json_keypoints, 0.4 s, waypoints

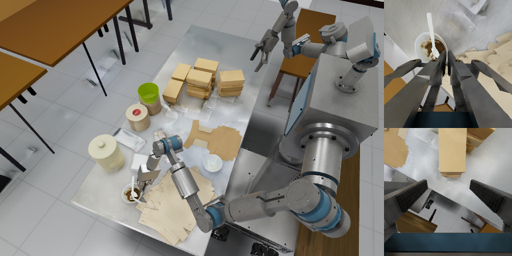R 332 -433 239, 24 14 -96, 51 -86 0, 92. L 598 431 50, 25 26 -93, -66 -66 -36, 4. Camera 225 642 1105, 24 -50 -83, -91 -42 0
{"right": {"points": [302.9, -450.1, 354.6, 303.2, -384.9, 239.4, 360.3, -481.0, 239.4]}, "left": {"points": [567.7, 400.3, 162.3, 590.1, 423.4, 46.1, 605.6, 439.0, 54.6]}}

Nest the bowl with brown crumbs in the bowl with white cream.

{"right": {"points": [303.4, -450.2, 355.2, 303.3, -384.3, 240.0, 361.6, -481.6, 240.1]}, "left": {"points": [565.9, 400.2, 172.2, 590.6, 424.5, 56.9, 603.8, 437.7, 64.2]}}
